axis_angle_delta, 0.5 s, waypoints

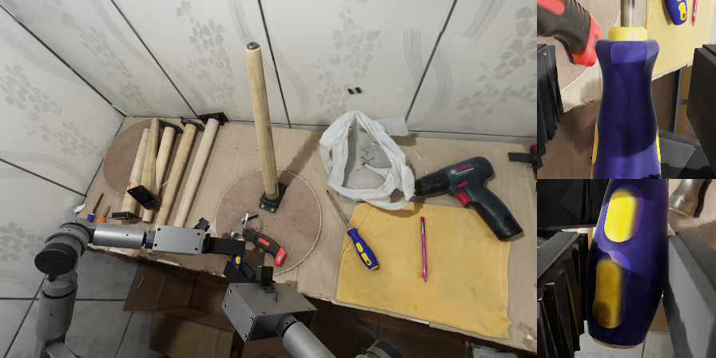R 495 66 124, 39 79 -48, 15 -57 -81, 27. L 538 84 123, 14 -81 -57, 2 -57 82, 49. Camera 492 -126 681, 35 28 -90, 21 -95 -21

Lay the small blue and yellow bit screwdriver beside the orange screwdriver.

right position: 0.0 0.0 0.1; rotation: 0.75 -0.38 0.53 0.1; gripper: 0.0
left position: -0.1 -0.4 -0.1; rotation: 0.15 -0.59 -0.80 0.6; gripper: 0.0
